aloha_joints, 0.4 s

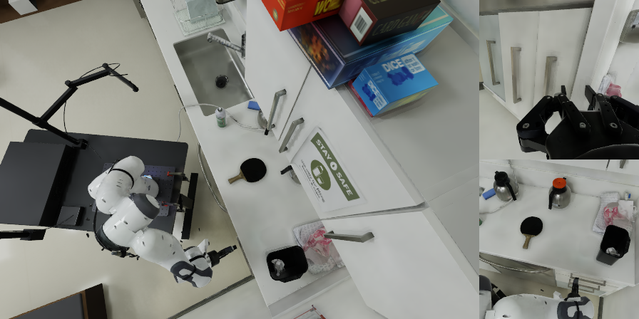R joints -46 41 4 -116 94 131 -73, 545 -303 -13, 75 35 -56, 43 39 81, 42. Camera 576 -192 1296, -2 31 -95, 100 6 0
[-0.807, 0.712, 0.062, -2.017, 1.641, 2.294, -1.271, 0.48]

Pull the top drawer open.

[-0.830, 0.888, 0.036, -1.840, 1.584, 2.232, -1.135, 0.48]
